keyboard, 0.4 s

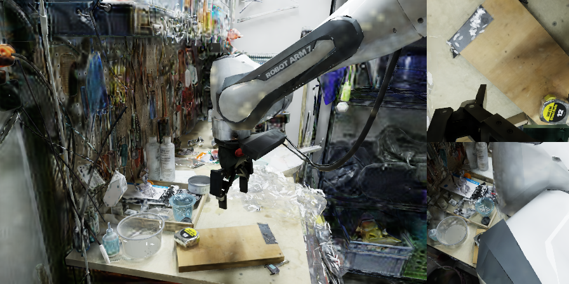R 58 368 638, 8 100 -1, -60 4 -80, 90. Camera 506, 1 32 95, 100 -2 0

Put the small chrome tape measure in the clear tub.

> a46 f12 s4 e3 j2
